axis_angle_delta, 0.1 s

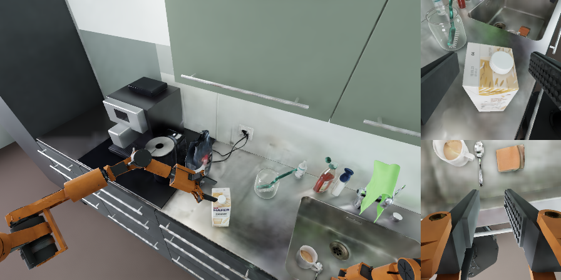R 241 -458 282, 15 -10 -98, -60 -80 -1, 27. L 517 -14 414, 1 -82 -58, -100 -2 0, 71. Base. Camera 55 0 1098, 75 1 -66, 1 -100 0

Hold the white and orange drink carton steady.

right position: 0.0 0.0 0.0; rotation: -0.74 -0.13 0.67 0.1; gripper: 2.8
left position: 0.3 -0.4 -0.1; rotation: -0.04 -0.01 1.00 0.6; gripper: 7.2
base: 0.0 0.0 0.0
